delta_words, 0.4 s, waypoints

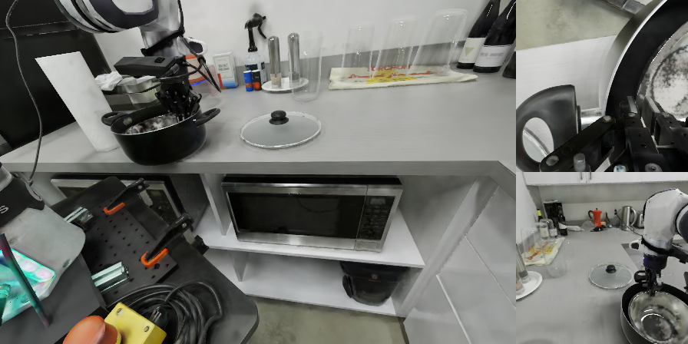R -229 204 549, -10 99 0, -94 -10 34, 13. Camera 284, -8 58 81, 99 13 0

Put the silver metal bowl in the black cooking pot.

R left 1 up 2 away 1 tipaway 1 ccw 1 tipright 1 open 17
